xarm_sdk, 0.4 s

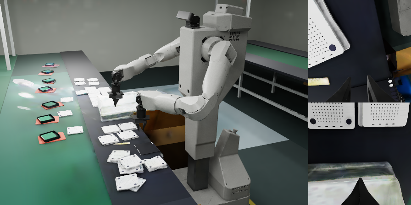R 541 -253 135, 8 1 -100, 100 2 8, 0. L 452 54 65, 2 0 -100, -95 31 -2, 21. Camera 972 1695 876, -33 -88 -34, -94 35 0
right.set_servo_cartesian([540.6, -253.4, 134.5, 175.2, -0.2, 91.1])
right.set_gripper_position(0)
left.set_servo_cartesian([452.1, 54.0, 64.8, -179.0, 0.1, -108.3])
left.set_gripper_position(201)

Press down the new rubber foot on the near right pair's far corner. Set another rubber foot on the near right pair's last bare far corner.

right.set_servo_cartesian([536.6, -215.7, 104.1, 175.3, -0.2, 90.9])
left.set_servo_cartesian([424.8, 104.0, 57.7, -180.1, -0.4, -99.8])
left.set_gripper_position(214)
